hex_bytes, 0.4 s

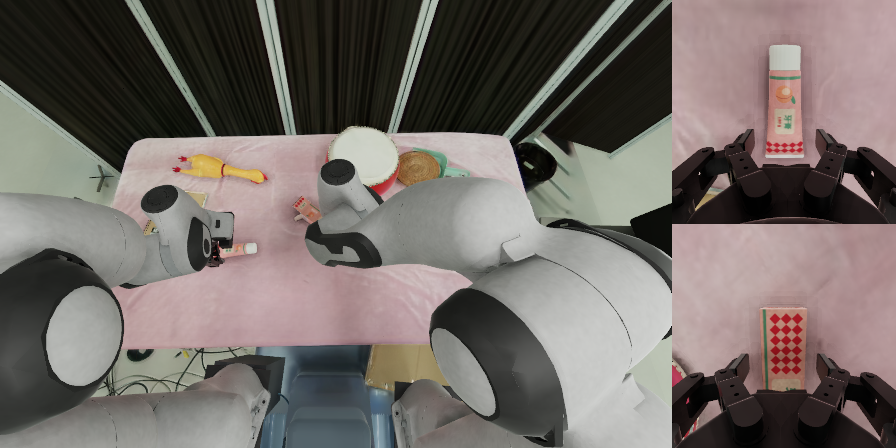R 8 815 305, 0 100 0, -62 0 -79, 72. L -334 820 246, 0 100 0, 7 0 -100, 68. Camera 857, 1 93 37, 100 -1 0

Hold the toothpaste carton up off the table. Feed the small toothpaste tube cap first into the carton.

80380689080080080025A80180488D800800800332
